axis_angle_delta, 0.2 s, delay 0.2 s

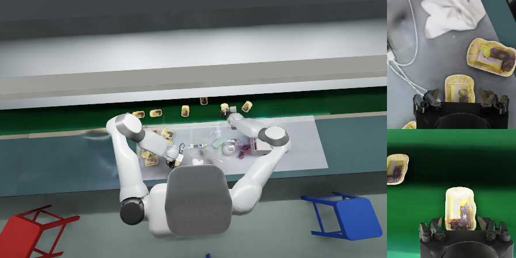R 642 -315 7, 57 4 -82, 7 -100 0, 72. L 266 93 32, -2 -5 -100, -91 41 0, 82. Camera 53 -32 1374, 32 -1 -95, -6 -100 -1

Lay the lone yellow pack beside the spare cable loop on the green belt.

right gripper: 7.3
left position: -0.2 -0.1 -1.0; rotation: -0.62 0.64 -0.45 0.3; gripper: 8.2
